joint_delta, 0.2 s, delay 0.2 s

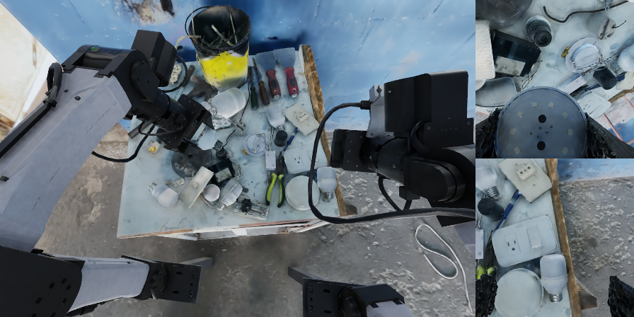R joints 13 70 66 -55 8 10, 299 -184 211, 52 -2 -85, -1 -100 2, 78. L joints -6 94 83 -69 21 -65, 321 134 172, 11 -37 -92, 81 -50 30, 53. Camera 96 9 613, 37 8 -92, 10 -99 -5

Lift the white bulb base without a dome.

R589529420656588600493 L579441492512571517490
